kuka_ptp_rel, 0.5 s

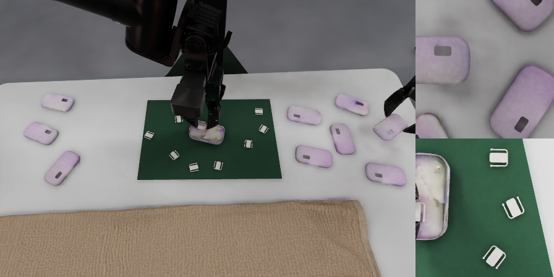R joints -74 -27 102 -102 -150 -7 -73, 395 -27 31, 13 -3 -99, -24 -97 0, 23. L joints -80 70 -100 -96 25 53 -50, 412 454 39, -1 0 -100, -86 -52 0, 47. Camera 715 -23 559, -47 1 -88, 4 100 -1

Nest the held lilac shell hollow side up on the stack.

R: PTP_REL {A1 -1.20, A2 -0.33, A3 -1.28, A4 -0.39, A5 -2.60, A6 1.40, A7 -1.27}
R: GRIP(22.1)
L: GRIP(39.0)
